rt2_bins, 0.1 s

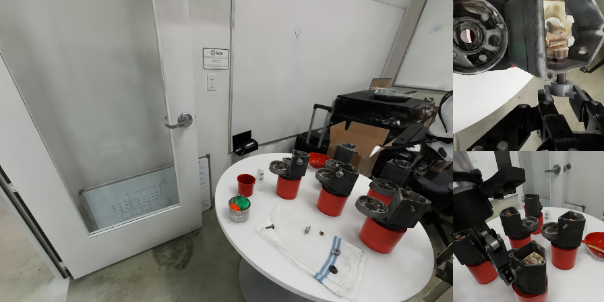R 359 -245 220, 5 -41 -91, -9 -91 40, 22. Camera 333 716 607, 71 -53 -46, -59 -81 2

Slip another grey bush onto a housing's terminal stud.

0 128 128 128 128 128 128 254
